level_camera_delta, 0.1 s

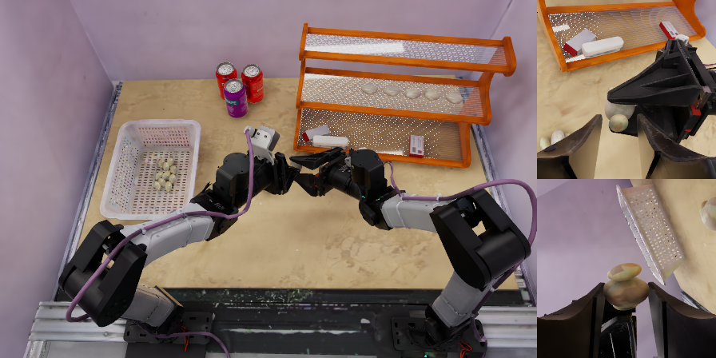R 34 809 510, -72 29 63, -3 90 -44, 42. L 16 790 497, 65 25 72, 76 -30 -58, 36. Camera 963, -4 86 51, 100 4 0

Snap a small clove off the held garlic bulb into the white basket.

R500498500500500500458 L500500500500500500501
